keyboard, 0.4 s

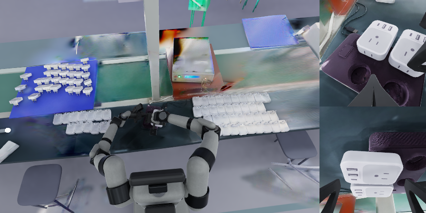R -45 1168 629, 6 94 35, -98 0 17, 89. L -123 1186 684, 83 50 25, 29 0 -96, 0. Camera 1255, -2 84 54, 100 2 0

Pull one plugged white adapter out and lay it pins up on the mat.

R> d1 f8 w1 e3 L> a1 f3
